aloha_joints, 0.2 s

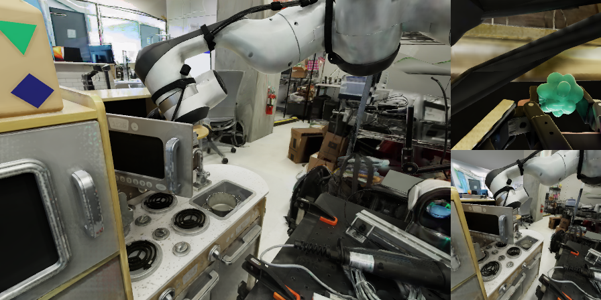R joints -30 70 56 -90 36 201 -83, 832 108 280, 76 32 -57, -33 94 8, 40. Camera 202 413 511, 59 -72 -36, -76 -65 5
[-0.527, 1.217, 0.975, -1.578, 0.627, 3.506, -1.455, 0.47]

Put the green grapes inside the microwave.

[-0.487, 1.240, 0.945, -1.521, 0.626, 3.512, -1.455, 0.00]
